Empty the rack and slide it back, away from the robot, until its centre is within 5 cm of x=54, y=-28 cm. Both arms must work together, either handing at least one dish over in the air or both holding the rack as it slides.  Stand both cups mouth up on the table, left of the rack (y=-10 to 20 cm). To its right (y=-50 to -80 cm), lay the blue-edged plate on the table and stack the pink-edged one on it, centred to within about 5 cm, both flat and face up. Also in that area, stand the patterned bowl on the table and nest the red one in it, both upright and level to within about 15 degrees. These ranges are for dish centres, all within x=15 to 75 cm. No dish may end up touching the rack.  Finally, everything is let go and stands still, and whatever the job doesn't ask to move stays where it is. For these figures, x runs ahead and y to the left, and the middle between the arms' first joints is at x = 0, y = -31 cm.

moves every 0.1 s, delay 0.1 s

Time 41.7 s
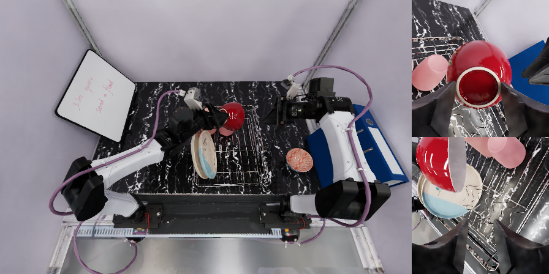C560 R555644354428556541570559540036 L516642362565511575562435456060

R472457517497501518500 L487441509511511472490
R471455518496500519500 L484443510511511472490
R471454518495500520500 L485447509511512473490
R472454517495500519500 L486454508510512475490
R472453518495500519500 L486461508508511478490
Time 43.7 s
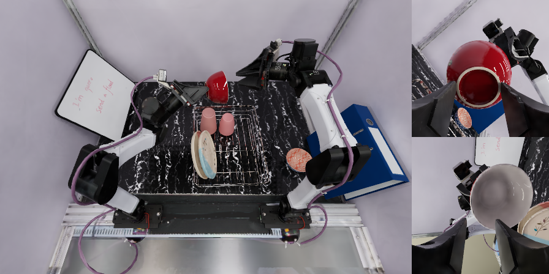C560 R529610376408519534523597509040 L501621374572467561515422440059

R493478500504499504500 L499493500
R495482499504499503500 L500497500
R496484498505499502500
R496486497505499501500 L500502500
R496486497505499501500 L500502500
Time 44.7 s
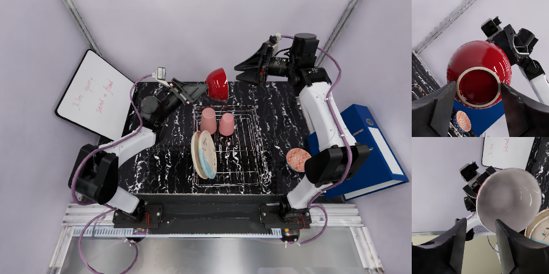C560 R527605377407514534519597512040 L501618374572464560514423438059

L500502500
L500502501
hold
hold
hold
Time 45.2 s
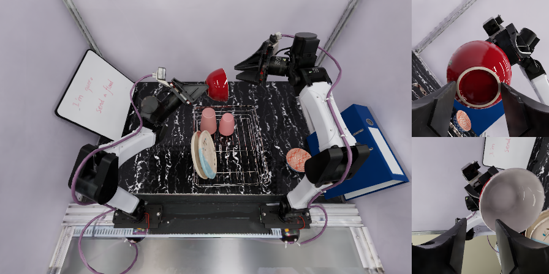C560 R527604377407514533519597513040 L501619374572465560514423438059

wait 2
R495503498
R490505496499500500500
R483507496
R480509498
R482509500498503500500
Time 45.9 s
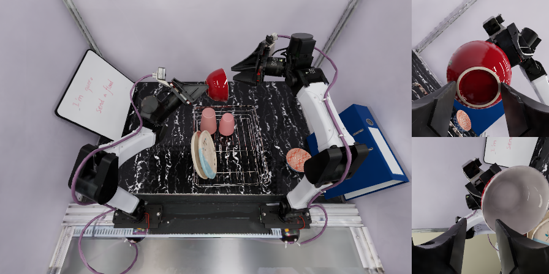C560 R523605375406513531518597513040 L501619375572465560514423438059

R486506503500504500500
R489505505500505499500
R491503505500505499500
R492503505500505499500
R494504506501505500500
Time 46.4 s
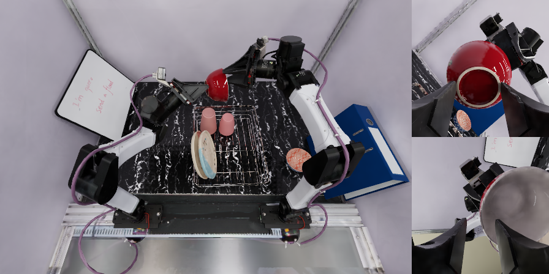C560 R517606375406514530518598512040 L501619375572465560514423438059

R494504507501505500500
R494504508501505500500
R496505507500505499500
R499505507500505499500
R501506507499505499500
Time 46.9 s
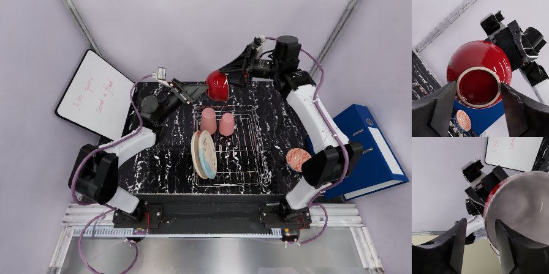C560 R514605375406513531518597514040 L501619375572465560514423438059

R502506506499504499500
R501506505499504499460
R501506505499503499460
R501506505499503499473
R501504502 L500503500
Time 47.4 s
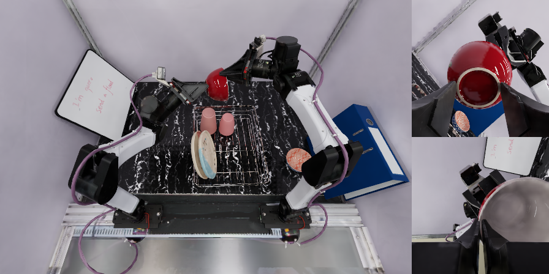C560 R514606376407513534519597515004 L501618374572464560513422438059

R501504501 L500503500
R501504501 L500503500
R501504501 L500503500
R501504500 L500502500
R501503500 L500502500
R501503500
R501502500
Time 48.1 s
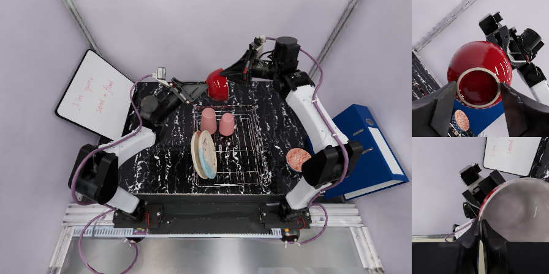C560 R514606376407513534519597515004 L501618375572465560513422439059

R501502500
R501502500
R501502499
hold
hold
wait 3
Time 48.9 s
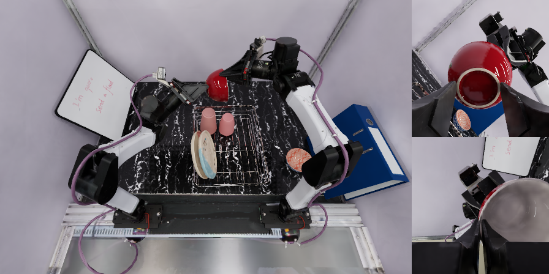C560 R515607377407514535519597514004 L501619375572466560514422439059

hold
hold
L500499499500500499529
L500499499500500499529
L500499499500500499527
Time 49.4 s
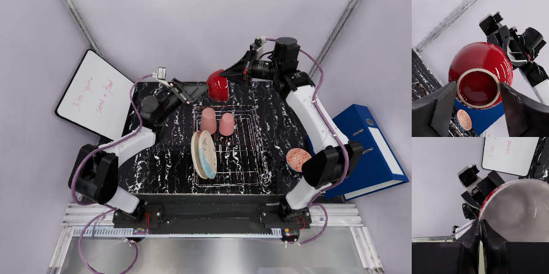C560 R515608377408516535520597510003 L501618375572464560515424437071

R499489499507498502498 L501505500495501498500
R498483500511498503498 L502508502492502499500
R498482500512498503498 L502509502492502499500
R498483500511498502498 L502509502492502499500
R503485501510498502498 L499511499493502500500
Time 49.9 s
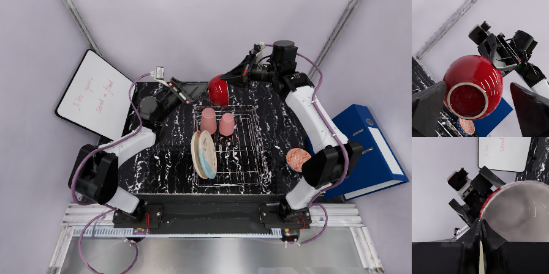C560 R515611377408519536521598504003 L501616374571461559515426434086

R507487501508498502498 L495511496494501500500
R518492500508498499498 L488512493494501500500
R527498498508498497498 L482510491494502500500
R535508493510499492498 L479507496491503500489
R537517485510499488498 L480506501488504500489
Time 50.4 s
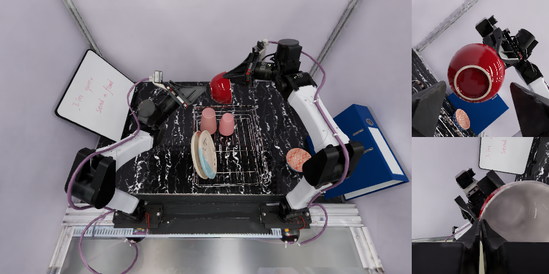C560 R519610378408516536521597510003 L497620372570465562514421440085

R530519479509498487498 L487507503487506501491
R526526472508497485498 L492508505484507501489
R526533472507496484498 L493506508483508501489
R525536474506497484498 L493501509484508500492
R528539475506497483498 L492494510484508499488
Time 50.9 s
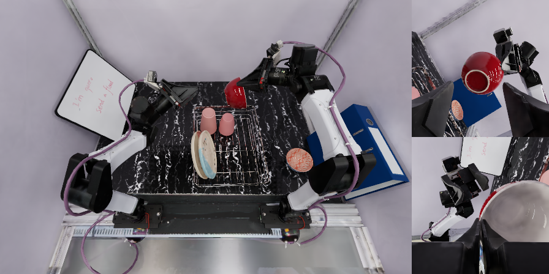C560 R531615373412525540536591522003 L491623375572476565512412455066

R529540474506498481498 L491495510483508499489
R526537477506498483498 L493498509484508500492
R528538476506498481498 L493501510483508500490
R529539476506498481498 L493503511482509500491
R529538478505498481498 L494504511482508500493
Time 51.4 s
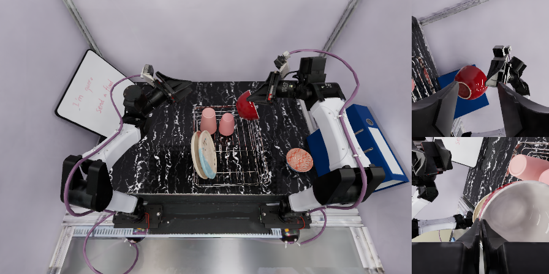C560 R540626365417537541551580531003 L487620378575485565507405470050

R531539477505498480498 L493506513481508500495
R532539476505497479498 L493508512480508499495
R530538476504497481498 L493508512481508499500
R532539475503496480498 L492507512481508499500
R532539474503495480498 L491506512481509499500
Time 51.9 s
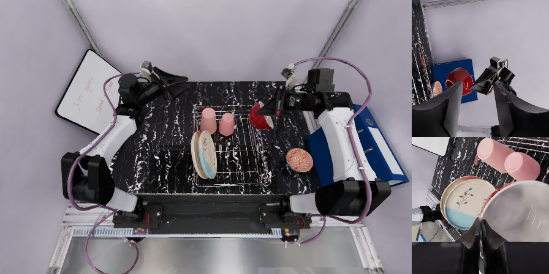C560 R551636358426550545567564539003 L484621382578497563504401490042

R529536477503495481498 L493505510483508499500
R531537476502495481498 L492505509483508499500
R532537475502494480498 L493507508483508498500
R530534477502495482498 L494505508485508498500
R531535475501494481498 L494505507487507498500
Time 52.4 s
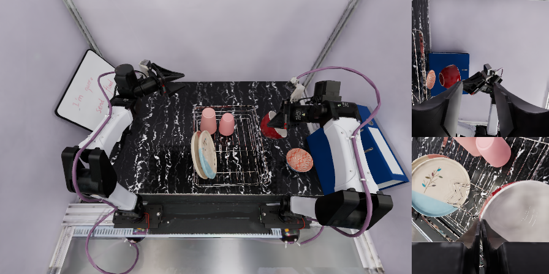C560 R562646352437561548577545545003 L480621385581506558502400508042

R532535474501493480498 L496505504490506499500
R530533476501493482498 L497503503492505499500
R532535475500493481498 L498501502495505499500
R532536474500493481498 L498501503497504499500
R530534475499493482498 L499501503498504499500
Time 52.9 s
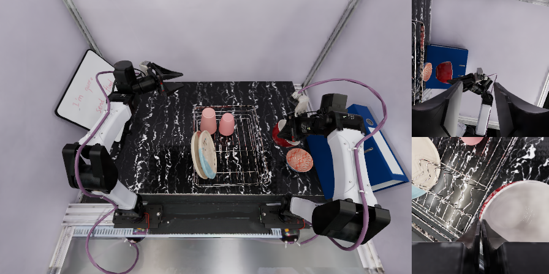C560 R573656345448570550583525551003 L479622386583511555501402518042

R532535474499493481498 L499501503499503499500
R533535475499492480498 L499500503499503500500
R531535476499493481498 L499500503
R529533477499493482498 L499499501
R525528481499493484498
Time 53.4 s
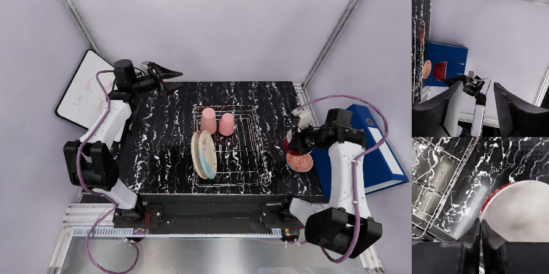C560 R584666338462577551584506554003 L479622387584512553501402520042

R523524485499493486498
R521521489499494488498
R518519491499495490498
R512515492498496493498
R510513493498496494498
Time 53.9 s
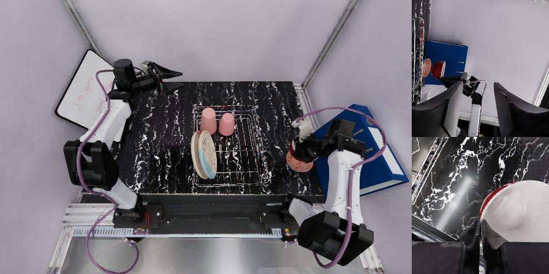C560 R591672333470581551582493558003 L479622387584512552501402520042

R509512493498496494498
R510514492497497494498
R510515492497497494498
R510514492497497495498
R508513493497497496498
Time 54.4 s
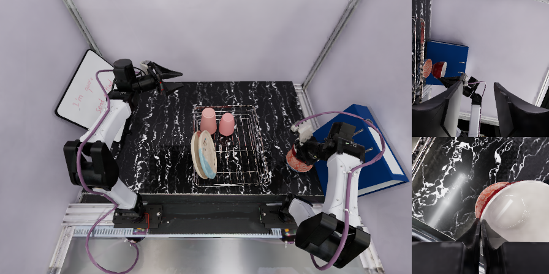C560 R594674332474582552580488559003 L479622387584512552502402519042

R506511494497498497498
R504510495497498497498
R503509495497498498498
R503508495497498498498
R502508495496498499498
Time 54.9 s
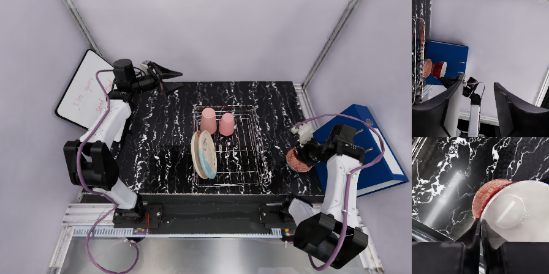C560 R595675332476582552579486560003 L479622387584512552502402519042

R502509495496498499498
R502508495496499499498
R501507496497499500498
R500504497
R500502498
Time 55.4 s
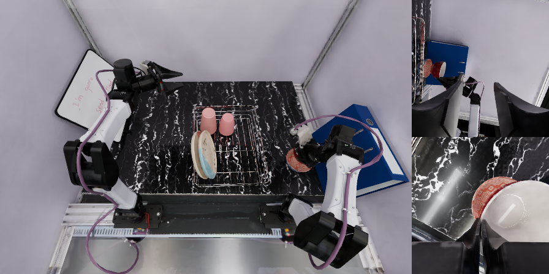C560 R596677331476583550578485561003 L479622387584512552502402519042

R499501498
R498501498
R498500498
R498500498
R498500499
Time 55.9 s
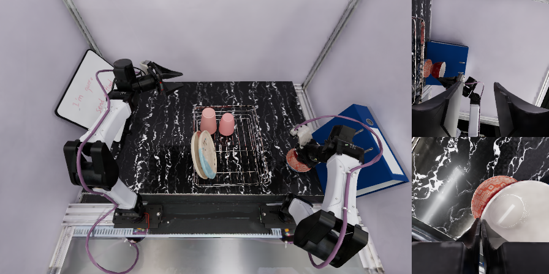C560 R596677331476583550578485561003 L479622387584512553502402519042

hold
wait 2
R498507498499500501498
R497515496498500502498
R497528495497499502498
R498536497
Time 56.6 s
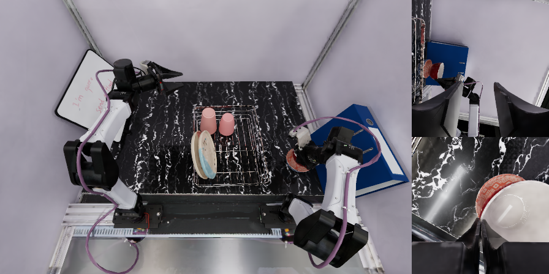C560 R595680329474585547578489562003 L479622387584512553502402519042

R501534503502498499498
R505529509505497498498
R507518513507497497498
R507512515508497497498
R505506513507498498498
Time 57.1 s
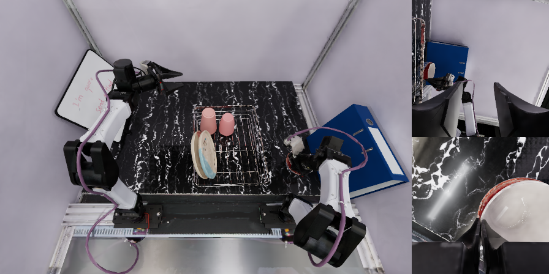C560 R595693327474585545577490563003 L479622387584512553502402519042

R503503510505499499498
R502501508504499499498
R502500507504499499498
R501500507503499500525
R501500506503499500525
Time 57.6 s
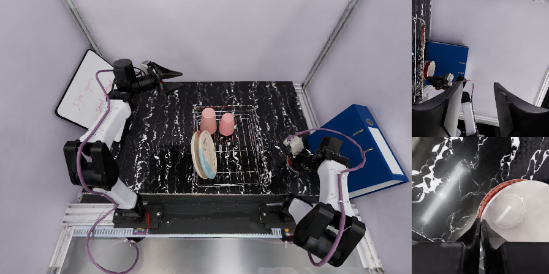C560 R596694329475584547576487564004 L479622387584512553502402519042

R501501505502499500521
R499501502
R497502500
R497502498
R497502498
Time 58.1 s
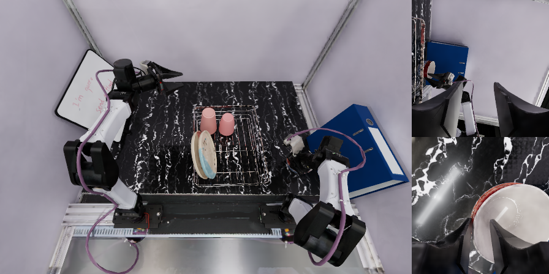C560 R596693331475583550575484564026 L479622387584512553502402519042

R498496497
R499490497
R499476495
R500461495
R495451501501500502507
